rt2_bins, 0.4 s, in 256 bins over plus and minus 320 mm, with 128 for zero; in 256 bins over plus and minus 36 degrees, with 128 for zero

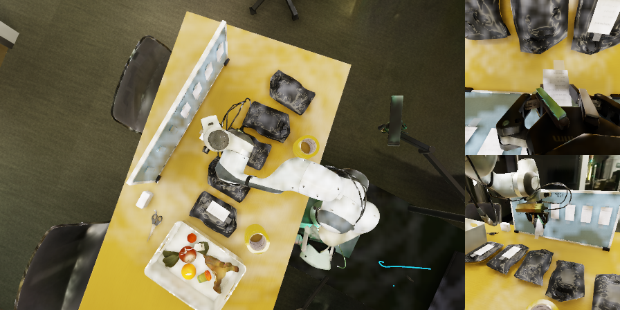R 691 -65 172, 21 -5 -98, 3 100 -5, 56. Camera 529 31 1432, 3 -6 -100, -89 -46 0

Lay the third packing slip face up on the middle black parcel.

0 108 122 119 128 185 130 211
